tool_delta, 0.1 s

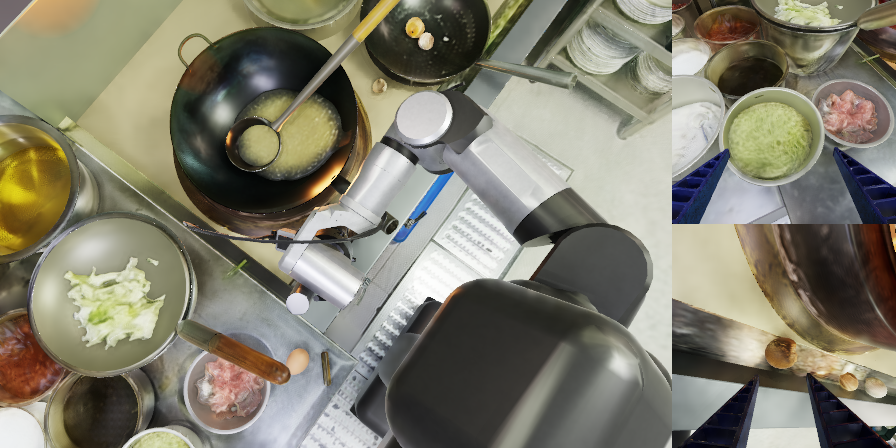R 3 938 177, 3 93 37, 13 -37 92, 50. L -273 807 -314, -42 59 69, 85 0 52, 103. Camera 981, 0 98 21, 100 0 0

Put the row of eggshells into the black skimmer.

R499499505501499500501
